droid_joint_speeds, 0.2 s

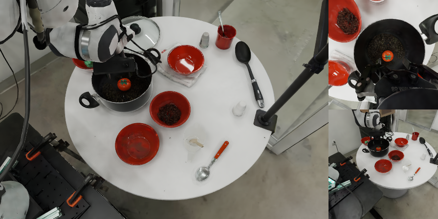R joints -2 41 12 -119 -22 158 -17, 544 118 110, -2 -1 -100, -71 70 1, 79. Camera 248 -368 871, 34 30 -89, 64 -77 -1

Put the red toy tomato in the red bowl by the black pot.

[0.00, 0.00, 0.00, -0.01, 0.00, 0.00, 0.00, 0.12]
